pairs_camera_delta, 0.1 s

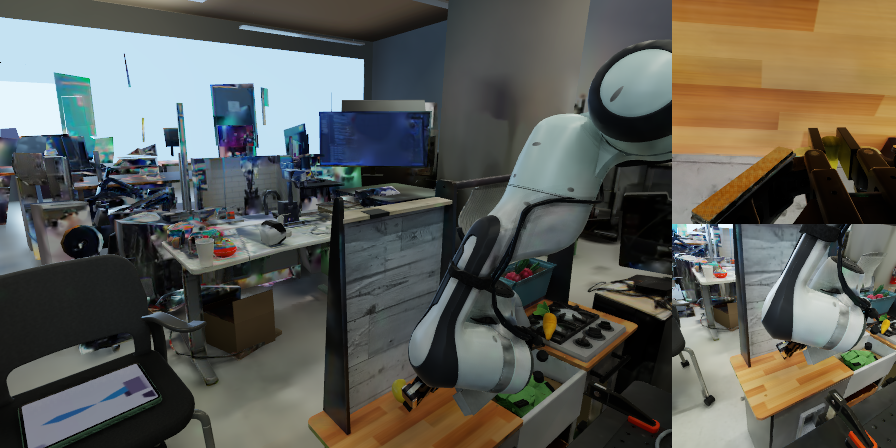R 161 374 792, -27 81 53, -75 17 -64, 14. Camera 636, 0 -97 -25

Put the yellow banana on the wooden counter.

position x=-10 y=+21 z=+3 rotation rx=+0.3 ry=-1.3 rz=-0.4 grip=-14
